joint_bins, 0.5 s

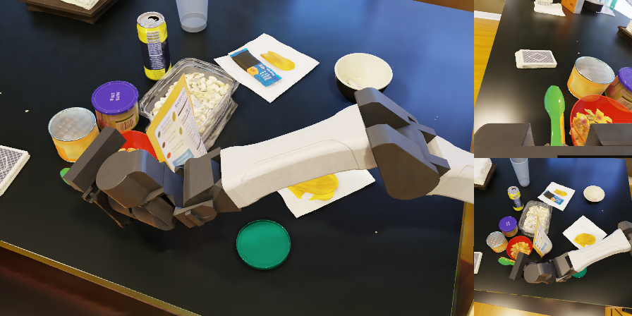R joints 21 153 129 -6 36 6, 659 147 49, 86 -31 -40, -25 -95 20, 14. Camera 316 539 712, 19 -62 -76, -95 -30 0

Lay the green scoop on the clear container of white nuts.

137 129 153 113 132 123 0
